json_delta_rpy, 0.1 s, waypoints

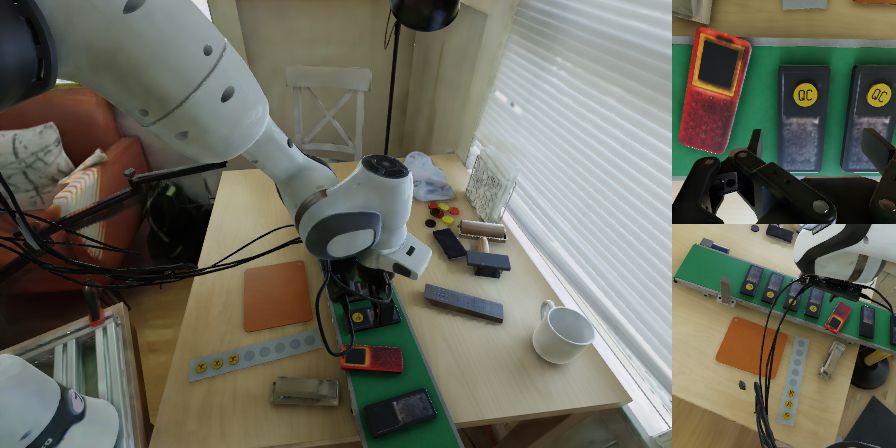R 561 -63 86, 0 -1 -100, 32 95 -1, 88. Camera 303 -359 679, 38 63 -68, 85 -53 -2

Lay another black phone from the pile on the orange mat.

{"arm": {"position": {"x": -24.6, "y": -71.1, "z": 2.1}, "rotation": {"roll": 0.4, "pitch": -0.4, "yaw": -0.4}}}
